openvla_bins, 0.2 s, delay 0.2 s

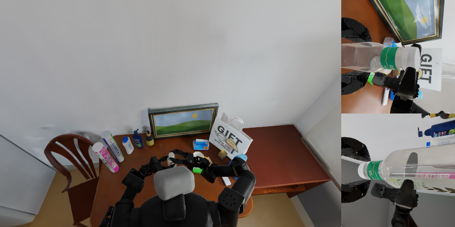R 5 298 1072, -94 -28 -17, -10 74 -67, 41. L 15 369 1157, 83 -12 55, 49 64 -59, 51. Camera 1296, -3 -67 -74

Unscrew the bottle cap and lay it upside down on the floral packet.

128 126 126 127 104 102 0 128 128 128 128 128 128 29
